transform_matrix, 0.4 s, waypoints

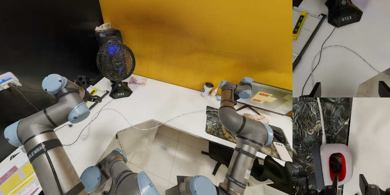R 709 -818 112, 0 -9 -100, 97 -24 2, 37. L 373 366 432, 50 2 -87, 1 -100 -1, 87. Camera -73 11 965, 69 3 -73, 6 -100 2
right matrix: 0.244 0.970 0.002 0.709 0.966 -0.243 -0.090 -0.818 -0.087 0.024 -0.996 0.112; gripper: 0.037
left matrix: 0.868 0.013 0.496 0.373 0.006 -1.000 0.015 0.366 0.496 -0.011 -0.868 0.432; gripper: 0.087

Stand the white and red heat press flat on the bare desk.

right matrix: 0.153 0.980 -0.127 0.713 0.978 -0.168 -0.122 -0.820 -0.141 -0.106 -0.984 0.029; gripper: 0.036
